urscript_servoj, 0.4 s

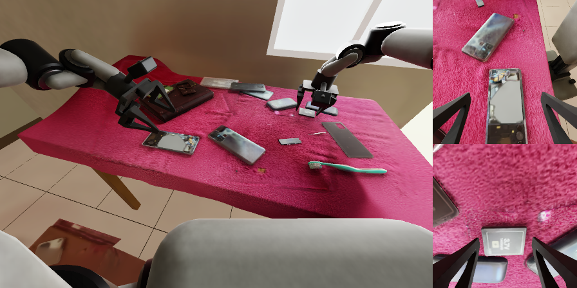R joints -79 43 -63 -53 -15 -65 -75, 543 -280 17, 2 1 -100, 41 91 2, 67. L joints -86 79 -83 -99 52 -16 -83, 389 193 90, -18 -75 -64, -97 24 0, 88. Torso joints 339. Base. Camera 64 58 329, 70 -1 -72, 0 -100 1
servoj([-1.3726, 0.7421, -1.0974, -0.9208, -0.2540, -1.1392, -1.3163]) # right
rq_move(66) # right
servoj([-1.4957, 1.3799, -1.4406, -1.7216, 0.9135, -0.2822, -1.4400]) # left
rq_move(4) # left
set_torso([0.339])
set_base([0.000, 0.000, 0.0000])

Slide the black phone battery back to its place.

servoj([-1.3705, 0.7440, -1.1032, -0.9222, -0.2566, -1.1383, -1.3143]) # right
rq_move(63) # right
rq_move(0) # left
set_base([0.000, 0.000, 0.0002])
